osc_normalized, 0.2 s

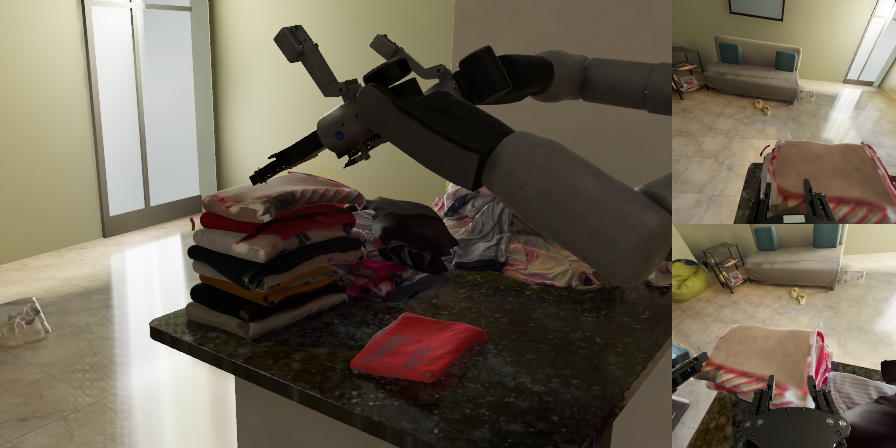R 633 -85 270, 85 -3 -53, -13 -98 -16, 45. L 715 90 262, 79 -38 -48, -36 -92 13, 45. Camera 372 1028 443, 24 -94 -26, -97 -25 0

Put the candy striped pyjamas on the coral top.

[0.126, -0.047, -0.077, 0.006, 0.006, 0.009, -0.29, 0.124, -0.050, -0.076, 0.000, 0.000, 0.000, -0.29]
